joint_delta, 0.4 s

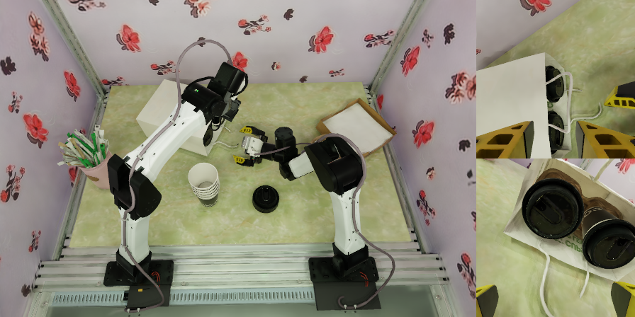R joints 24 125 55 53 -39 -43, 420 -1 74, 42 88 -22, 82 -26 51, 83. L joints -38 113 119 -56 -22 5, 443 42 272, 69 -6 -72, -43 -84 -33, 32. Camera -168 8 965, 51 0 -86, -2 -100 0

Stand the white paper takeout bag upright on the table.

R439320377435469512499 L500500500500500500501
